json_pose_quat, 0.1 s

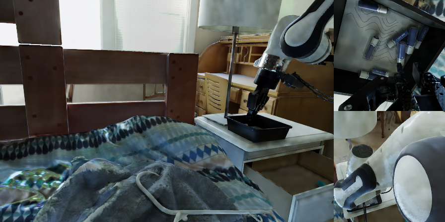R 566 -116 147, 20 16 -97, 2 99 17, 21. Camera 280 671 359, 63 -73 -25, -75 -66 4
{"arm": {"position": [0.566, -0.116, 0.147], "rotation": [0.100, 0.018, 0.991, 0.082], "gripper": 0.021}}

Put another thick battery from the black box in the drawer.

{"arm": {"position": [0.576, -0.115, 0.129], "rotation": [0.090, -0.012, 0.993, 0.072]}}
